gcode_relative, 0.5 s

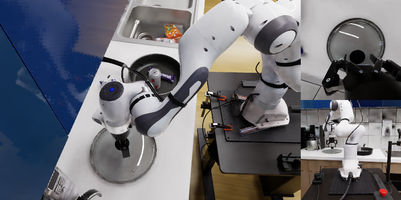R 612 246 60, 0 0 -100, -34 94 0, 87. Camera 488 640 898, 2 -60 -80, -100 -4 0

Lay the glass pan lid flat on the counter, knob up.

G91 G1 X-29.3 Y-11.9 Z87.3 A0.0 B0.0 C0.0 S86.8
